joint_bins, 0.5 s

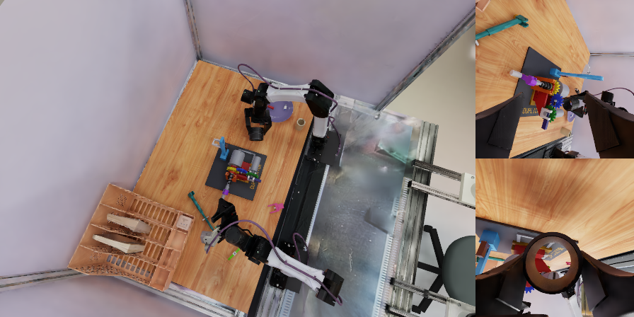R joints -2 103 73 -60 -18 66, 311 -236 75, 1 29 -96, -93 -36 -12, 70. L joints -8 59 46 -15 13 -62, 322 191 222, 82 -34 -47, 27 -50 82, 84. Camera 214 303 1349, 10 -28 -95, -94 -34 0

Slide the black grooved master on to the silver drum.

137 139 142 139 112 171 88 128 128 128 128 128 128 254
